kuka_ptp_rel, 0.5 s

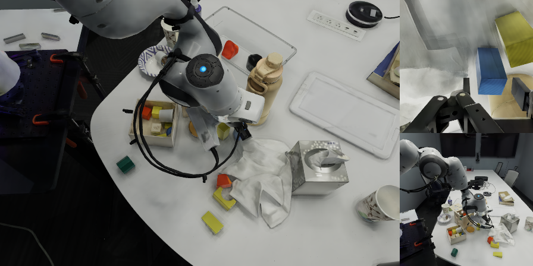R joints -25 60 15 -100 14 177 -53, 683 -115 62, 36 13 -92, -34 94 0, 54. Camera 538 -476 745, 2 45 -89, 100 -5 0

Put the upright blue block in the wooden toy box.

PTP_REL {A1 -0.27, A2 0.08, A3 0.12, A4 -0.42, A5 -0.60, A6 0.52, A7 -0.91}
GRIP(49.9)
